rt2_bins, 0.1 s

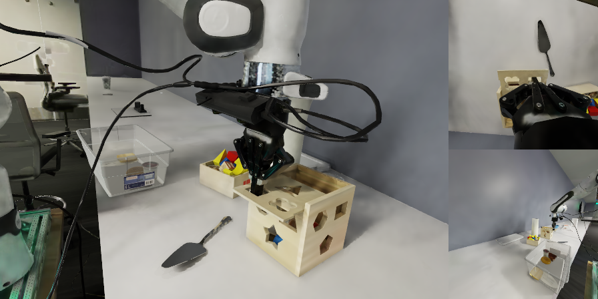R 467 -247 136, -2 2 -100, -19 98 2, 0. Camera 209 -628 359, 42 85 -31, 90 -43 5

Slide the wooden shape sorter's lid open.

0 121 127 128 129 129 128 254
